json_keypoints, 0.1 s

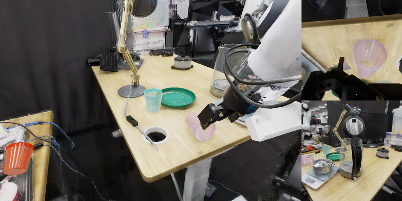R 371 147 88, 43 -18 -89, 39 92 0, 88. Camera 202 531 378, 67 -56 -48, -66 -75 -3
{"arm": {"points": [319.6, 168.6, 194.1, 349.7, 96.9, 87.9, 392.0, 196.7, 87.7]}}

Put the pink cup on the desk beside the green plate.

{"arm": {"points": [328.4, 172.6, 191.7, 361.7, 99.4, 87.5, 404.8, 198.7, 87.7]}}
